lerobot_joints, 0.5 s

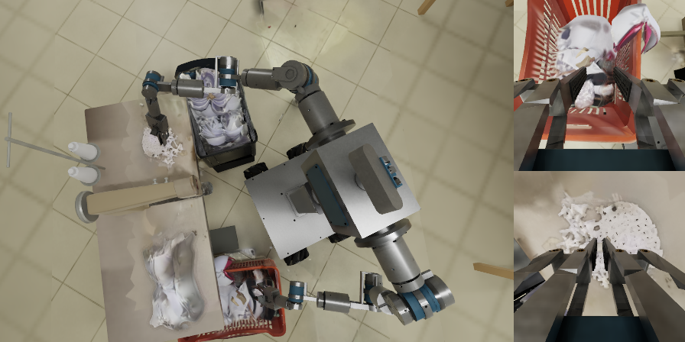R joints 147 -51 -99 -33 48 86 -69, 582 -572 37, 27 23 -93, 66 -75 0, 9. L joints -84 -79 121 -96 3 58 -19, 482 312 -104, 46 -12 -88, -28 -96 -1, 46. Torso joints 23. Base. Camera 306 -40 1394, -7 -14 -99, -90 43 0
{"right_j1.pos": 146.5, "right_j2.pos": -50.8, "right_j3.pos": -99.4, "right_j4.pos": -33.0, "right_j5.pos": 48.0, "right_j6.pos": 85.6, "right_j7.pos": -68.9, "right_grip.pos": 10, "left_j1.pos": -83.6, "left_j2.pos": -79.1, "left_j3.pos": 121.1, "left_j4.pos": -96.1, "left_j5.pos": 3.3, "left_j6.pos": 58.0, "left_j7.pos": -18.5, "left_grip.pos": 50, "t1.pos": 23.3, "forward.pos": 0.0, "left.pos": 0.0, "turn_left.pos": 0.0}

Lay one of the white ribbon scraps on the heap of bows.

{"right_j1.pos": 146.7, "right_j2.pos": -50.8, "right_j3.pos": -99.4, "right_j4.pos": -32.8, "right_j5.pos": 48.0, "right_j6.pos": 85.6, "right_j7.pos": -69.0, "right_grip.pos": 32, "left_j1.pos": -83.6, "left_j2.pos": -79.1, "left_j3.pos": 121.1, "left_j4.pos": -96.1, "left_j5.pos": 3.3, "left_j6.pos": 58.0, "left_j7.pos": -18.5, "left_grip.pos": 52, "t1.pos": 23.3, "forward.pos": 0.0, "left.pos": 0.0, "turn_left.pos": 0.0}
